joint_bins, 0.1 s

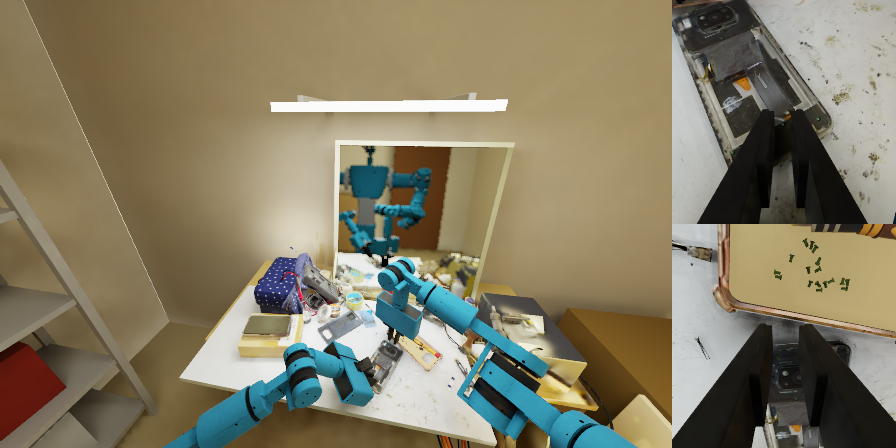R joints 156 -99 35 44 45 -96 -93, 581 -198 30, 0 0 -100, -70 -72 0, 15. L joints -107 -104 153 -89 -11 66 2, 450 -101 24, 25 -63 -74, -93 -37 0, 10. Torso joints 177. Base. Camera 51 -2 724, 90 0 -44, 0 -100 0

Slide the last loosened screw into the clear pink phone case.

128 128 127 128 129 128 123 54 128 128 128 128 128 128 128 34 128 128 128 128
